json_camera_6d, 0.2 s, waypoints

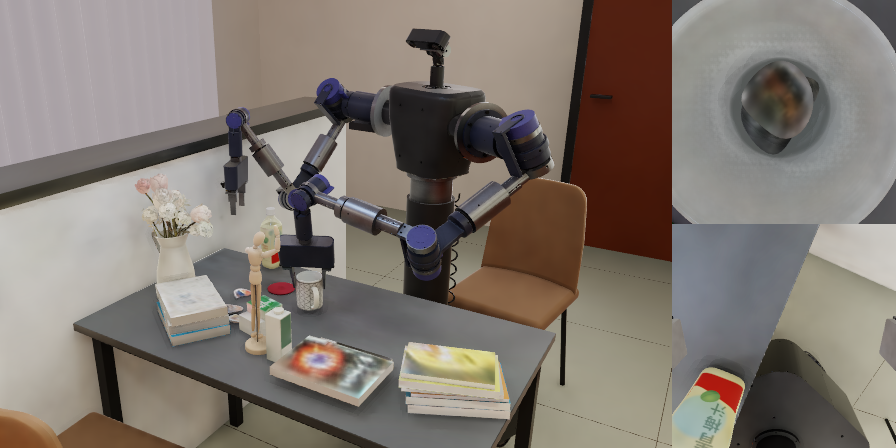R -349 -61 2239, -2 94 35, 15 -35 93, 90. L -79 175 1864, 5 77 64, 99 3 -11, 80. Camera 891, 0 -94 -34
{"right": {"position": [-0.349, -0.061, 2.239], "rotation": [-0.988, -0.074, 0.136, 0.154, -0.345, 0.926], "gripper": 0.090}, "left": {"position": [-0.079, 0.175, 1.864], "rotation": [0.106, -0.640, 0.761, 0.993, 0.033, -0.110], "gripper": 0.080}}

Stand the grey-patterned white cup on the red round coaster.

{"right": {"position": [-0.349, -0.061, 2.239], "rotation": [-0.988, -0.074, 0.136, 0.153, -0.345, 0.926], "gripper": 0.090}, "left": {"position": [-0.097, 0.160, 1.892], "rotation": [0.107, -0.641, 0.760, 0.993, 0.036, -0.110], "gripper": 0.075}}
